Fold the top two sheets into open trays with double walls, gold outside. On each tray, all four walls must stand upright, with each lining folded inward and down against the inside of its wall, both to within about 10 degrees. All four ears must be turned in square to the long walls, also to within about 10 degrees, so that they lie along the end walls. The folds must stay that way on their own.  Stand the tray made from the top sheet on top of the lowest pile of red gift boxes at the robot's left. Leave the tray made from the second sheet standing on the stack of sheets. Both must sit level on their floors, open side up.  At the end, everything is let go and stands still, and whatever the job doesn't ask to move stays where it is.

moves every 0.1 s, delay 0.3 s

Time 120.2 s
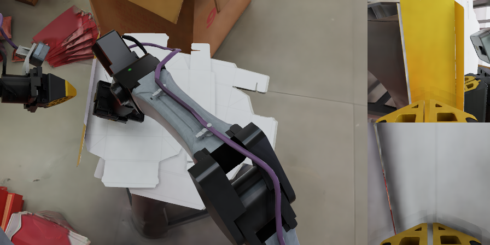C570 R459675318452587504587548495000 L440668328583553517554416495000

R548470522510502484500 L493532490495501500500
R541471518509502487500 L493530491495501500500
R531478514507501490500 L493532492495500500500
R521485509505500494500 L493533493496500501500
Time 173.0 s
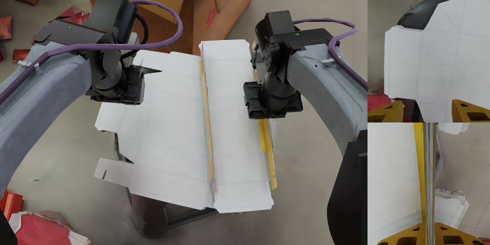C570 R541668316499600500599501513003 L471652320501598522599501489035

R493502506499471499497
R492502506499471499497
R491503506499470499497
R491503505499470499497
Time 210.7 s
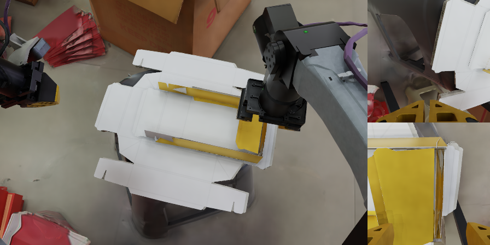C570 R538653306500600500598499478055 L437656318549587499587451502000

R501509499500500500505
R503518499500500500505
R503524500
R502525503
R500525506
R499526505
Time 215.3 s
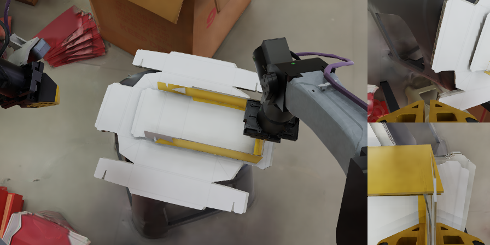C570 R542673305500600499598499479003 L437656318549587499587451502000

hold
hold
hold
R498494500
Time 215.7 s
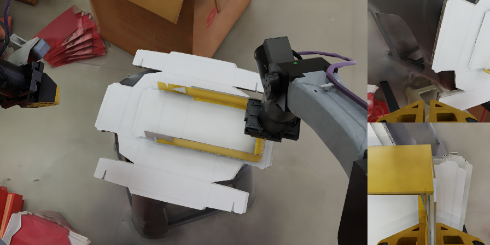C570 R542672306500600500598500479003 L437656318549587499587451502000

R495488500
R487486504500498500497
R479486509501497500497
R467489515502495501497
R458495516501494500497
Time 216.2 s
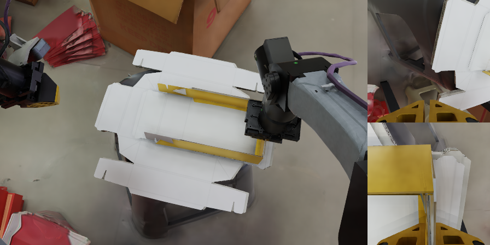C570 R542671304500600498598499479003 L437656318549587499587451502000

R464502512499495500497
R464510510496496499497
R464515508495496499497
R467514509496497499497
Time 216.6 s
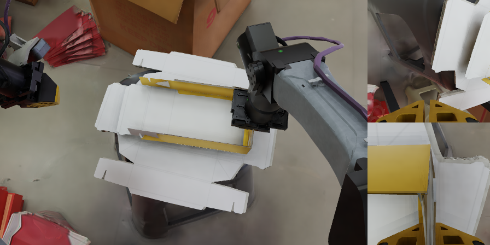C570 R531664310499600504599502486003 L437656318549587499587451502000

R462512509496495499497
R460511510496495499497
R465512510497496499497
R467514507496496498497
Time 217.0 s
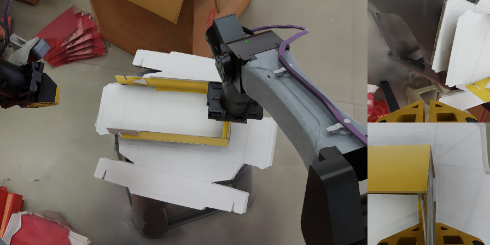C570 R521665313499600502600501492003 L437656318549587499587451502000

R471515504495497498497
R472515505496497498497
R476515503496497498497
R484515500496498498497
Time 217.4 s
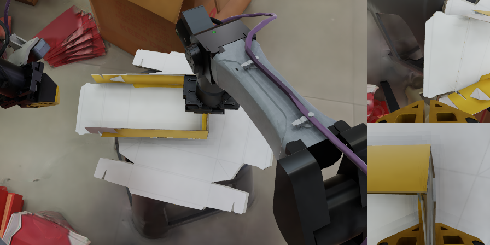C570 R510664318499600503600501498003 L437656318549587499587451502000

R486518500496499498497
R488520500496499498497
R487521501496499498497
R486521501497499498497
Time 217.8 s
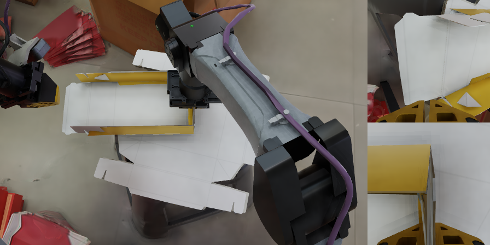C570 R504664319499600503600501501003 L437656318549587499587451502000

R489519500497499498497
R492521499497500499497
R495523499497500499497
R495526500497500499497
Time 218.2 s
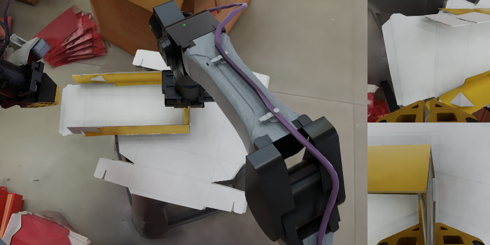C570 R502665320499600502600501502003 L437656318549587499587451502000

R496526500497500498497
R496525500497500498497
R496524500
R495522500
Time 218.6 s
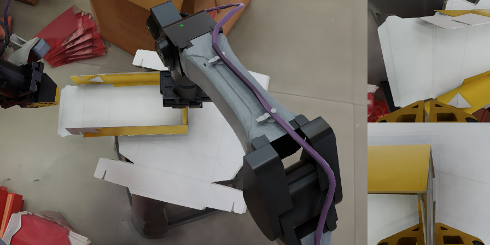C570 R501665320499600502600501502003 L437656318549587499587451502000

R495521500
R495521500
R495518501
R495510502
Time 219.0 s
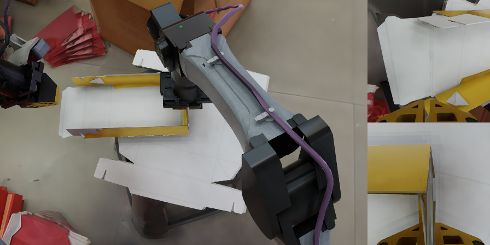C570 R502667320500600500600500502003 L437656318549587499587451502000

R495501504
R496498504
R497498503
R499499502
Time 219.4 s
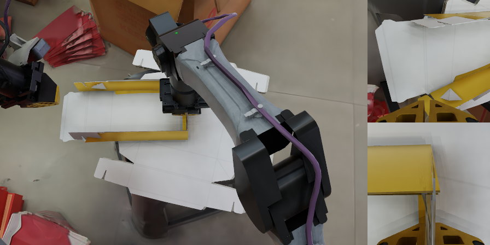C570 R501672319502600497600499502003 L437656318549587499587451502000

hold
hold
hold
hold
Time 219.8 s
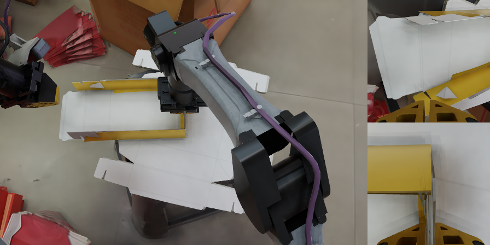C570 R500672320501600499600499502003 L437656318549587499587451502000

L495503514501499496500
L490506528501499492500
L491505526500499492500
L492504523499500488500
L495500520498502485500
L498497516499502487500
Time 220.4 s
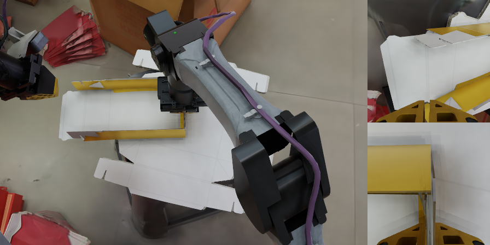C570 R500672320501600499600499502003 L433659327550586502586450502000

L505502512497502489500
L514504508495502491500
L515506517499500493500
L517510519500499494500
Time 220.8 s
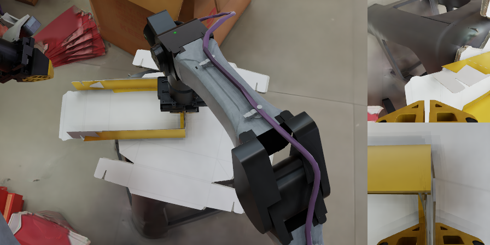C570 R500672320501600499600499502003 L429662335556583503583444502000

L529512512497500494500
L537513512497501495500
L534508497497501495500
L526503484499500495500
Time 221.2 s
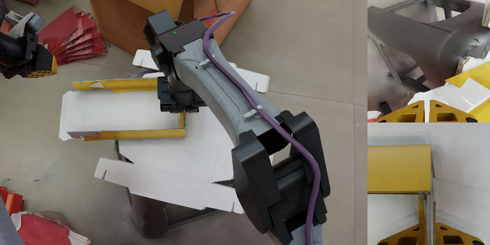C570 R500672320501600499600499502003 L431666341558582502582442502000

L517499468499499496500
L512485465504498498500
L515472475509498499500
L521472480510498500500
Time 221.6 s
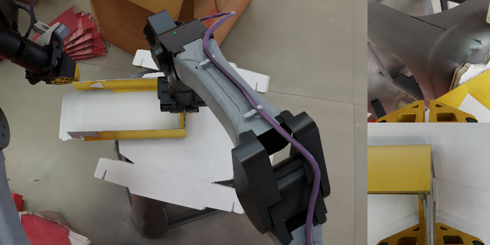C570 R500672320501600499600499503003 L441675334560579492580440506000

L529478488509499499500
L536484491507499498500
L539486498506500498500
L537485502506499497500
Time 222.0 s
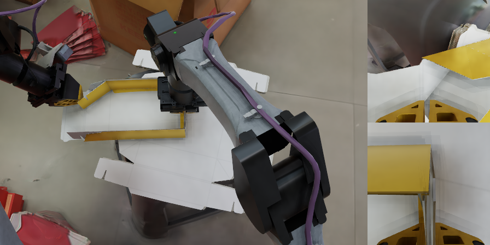C570 R500672320501600499600499503003 L445671324559580495581441506000

L524483506506498497500
L513483505505497497500
L492482500505498497500
L476482494504498497500
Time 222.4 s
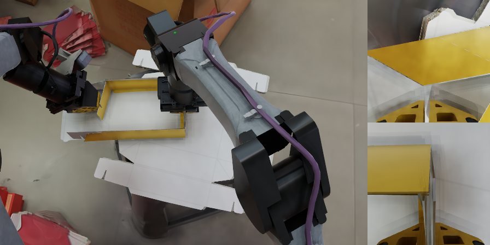C570 R500672320501600499600499503003 L455672322559581495581442504000

L465482489504499497500
L471482488503500497500
L473482482503503497500
L474483478502504497500
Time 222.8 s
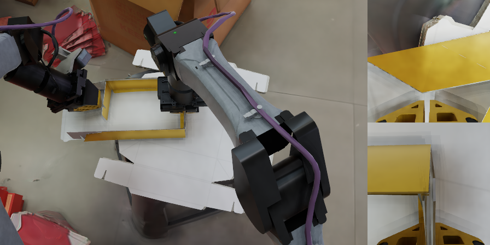C570 R500672320501600499600499503003 L449672323559581499581441506000

L470483474502505498500
L477484477501504498500
L484484468501504498500
L493485458500505499500
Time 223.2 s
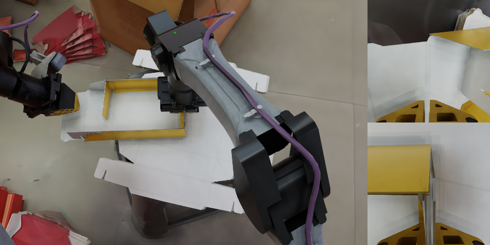C570 R500672320501600499600499503003 L439672320560580501580440506000

L497485448500505499500
L498483459501504499500
L502484461502503500500
L510486458502504500500
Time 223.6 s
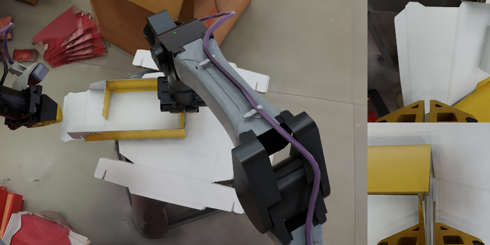C570 R500672320501600499600499503003 L433672311561579500579439506000

L515488456501504499500
L520488472503503500500
L526490488505502501500
L523491506505502501500
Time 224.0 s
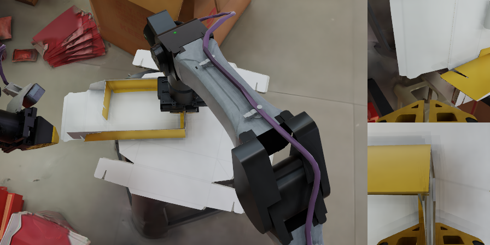C570 R500672320501600499600499503003 L435670298562578498578438507000

L518491521504501501500
L511491535503499500500
L507492544503498499500
L516496542501498498500
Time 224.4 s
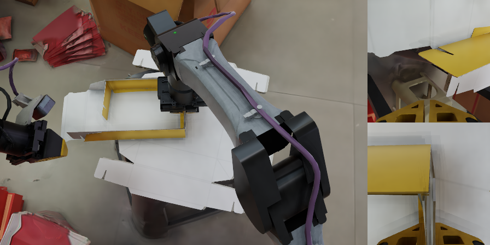C570 R500672320501600499600499503003 L441669296560580497580440503000

L524498534499498496500
L523496522499498496500
L523495516500497496500
L522495512500497496500
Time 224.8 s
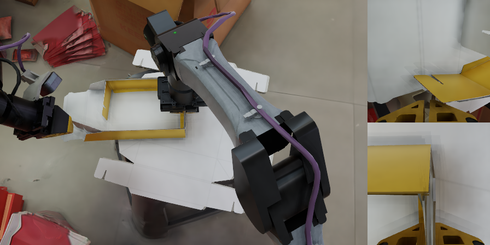C570 R500672320501600499600499502003 L443669309558581499581442501000

L523495511500498496500
L522495511501499496500
L519495509501498496500
L517495508501498496500
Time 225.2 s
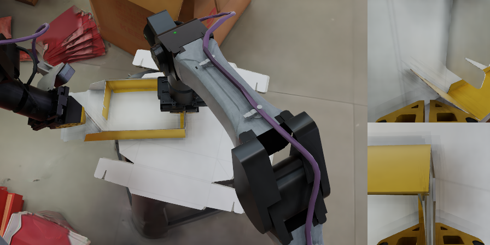C570 R500672320501600499600499502003 L449669312558581498581442502000

L516496506501498496500
L516496504501499496500
L516496503501499496500
L515495502501499496500
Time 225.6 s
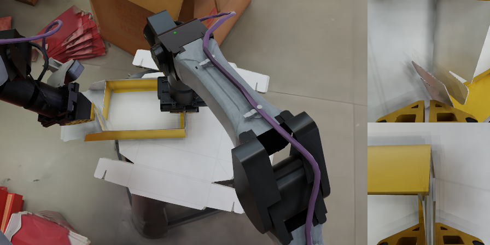C570 R500672320501600499600499502003 L452669314558581499581442503000

L513495501501500496500
L510496500501500496500
L508496499501500496500
L508496499501500496500
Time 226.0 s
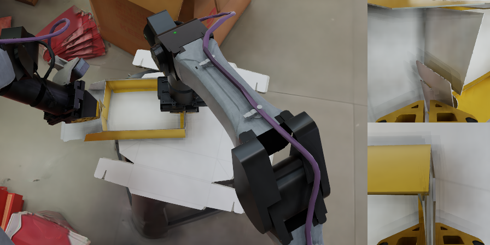C570 R500672320501600499600499502003 L455669315558581499581442503000

L508496498500500496500
L508496498500500496500
L507496497500500497500
L505497497
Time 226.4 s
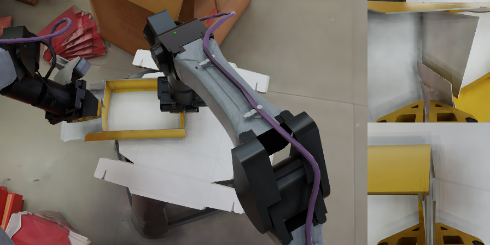C570 R500672320501600499600499502003 L455668316559581500581441503000

L503497498
L501497499
L500497500
L500497500
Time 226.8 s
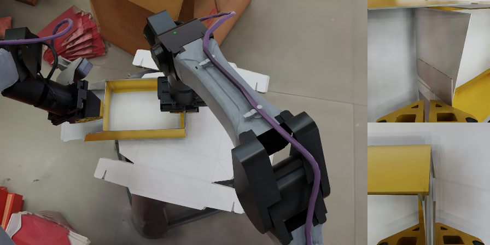C570 R500672320501600499600499502003 L457668315561579499579439503000

L500497500
L500497500
L500497501
L499497501
L499497501
L499498501
hold
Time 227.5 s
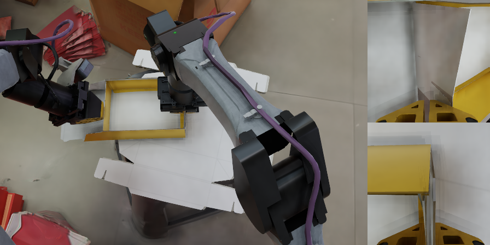C570 R500672320501600499600499502003 L457668315561579499579439503000

hold
hold
L484500502
L469500503
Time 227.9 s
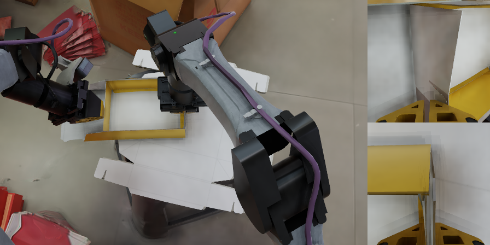C570 R500672320501600499600499502003 L457668315561579500579439503000

L458500504
L453502503499501494500
L458509497497503487500
L465513491494505480500
L471511489495505475500
L473505491496505473500
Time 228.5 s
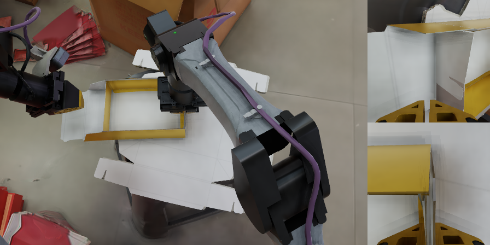C570 R500672320501600499600499502003 L443665320562578507578437502000

L474501490497505472500
L478511488497504478500
L482522485495504484500
L489525483494503488500
